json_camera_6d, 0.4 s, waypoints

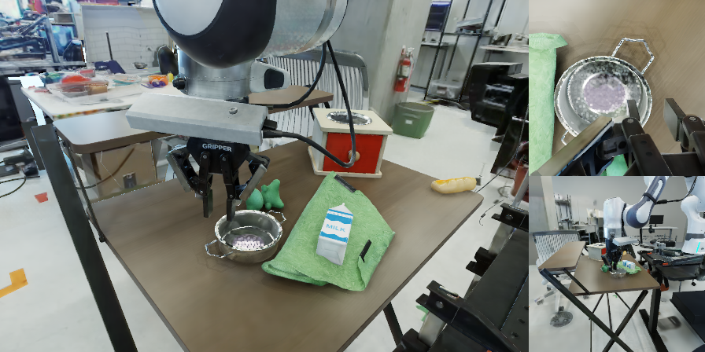R -64 49 458, -5 89 45, -98 -13 14, 30. Camera 312, 5 -89 -46
{"arm": {"position": [-0.064, 0.049, 0.458], "rotation": [-0.188, 0.438, -0.879, -0.981, -0.131, 0.145], "gripper": 0.030}}

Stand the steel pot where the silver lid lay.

{"arm": {"position": [-0.070, 0.068, 0.473], "rotation": [-0.188, 0.437, -0.879, -0.981, -0.131, 0.144], "gripper": 0.030}}
